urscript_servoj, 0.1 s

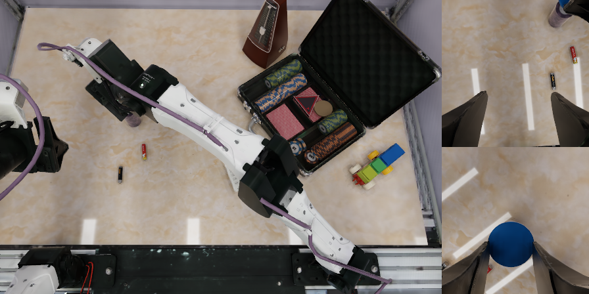R joints 53 145 142 -43 1 -1, 382 194 121, 43 55 -72, 79 -61 0, 47. L joints 1 50 56 -49 5 5, 242 302 216, 73 -6 -68, -9 -100 0, 69. Camera 45 -30 779, 31 -1 -95, -1 -100 1
servoj([0.9209, 2.5323, 2.4802, -0.7578, 0.0147, -0.0240]) # right
rq_move(127) # right
servoj([0.0202, 0.8690, 0.9730, -0.8591, 0.0858, 0.0792]) # left
rq_move(67) # left

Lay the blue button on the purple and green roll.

servoj([0.9209, 2.5721, 2.4483, -0.7357, 0.0045, -0.0251]) # right
rq_move(248) # right
rq_move(66) # left
